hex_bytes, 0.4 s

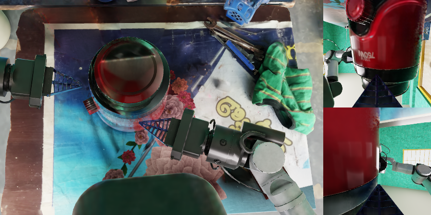R 20 795 128, -93 21 29, -30 0 -95, 0. L -132 795 219, 97 26 -4, 4 0 100, 0. Camera 977, 8 98 21, 100 -8 0

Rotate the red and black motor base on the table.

7F87A2833800800800FFF7E481586A8147DC805FFF
